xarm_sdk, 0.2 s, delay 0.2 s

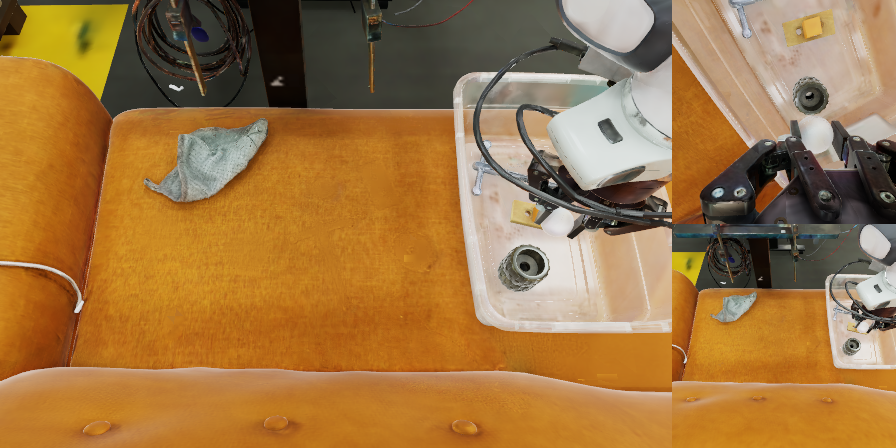R 501 364 197, -4 2 -100, 50 86 0, 35. Camera 730 95 657, -44 0 -90, 1 100 0
arm.set_servo_cartesian([500.8, 363.5, 196.9, 180.0, -2.5, 149.8])
arm.set_gripper_position(341)

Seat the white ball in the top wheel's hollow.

arm.set_servo_cartesian([505.6, 375.5, 193.0, 181.2, -3.1, 149.7])
arm.set_gripper_position(236)
